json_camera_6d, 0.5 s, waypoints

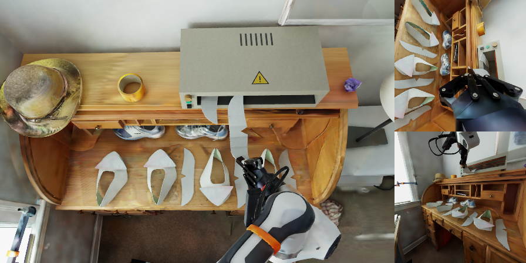R 138 93 854, -49 -49 72, -4 -82 -58, 4. Camera 1435, -2 -34 -94
{"arm": {"position": [0.138, 0.093, 0.854], "rotation": [-0.869, 0.310, -0.386, -0.036, -0.817, -0.575], "gripper": 0.004}}

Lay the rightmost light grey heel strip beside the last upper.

{"arm": {"position": [0.079, 0.143, 0.843], "rotation": [-0.855, 0.248, -0.455, -0.018, -0.891, -0.453], "gripper": 0.000}}
